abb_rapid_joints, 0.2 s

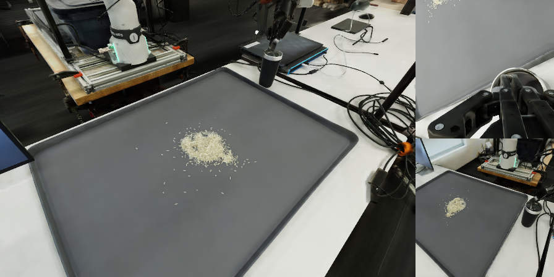R joints 30 36 24 -96 -50 98 14, 489 355 151, 26 -60 -75, -80 30 -52, 8. Camera 924 -352 454, -52 47 -72, 65 76 3
MoveAbsJ [30.4,35.6,23.7,-95.6,-49.7,98.4,14.3], vmax, fine, tool0;
g_MoveTo 7.5;

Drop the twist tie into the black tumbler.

MoveAbsJ [30.2,36.1,23.5,-96.4,-50.5,100.7,16.1], vmax, fine, tool0;
g_MoveTo 0.0;
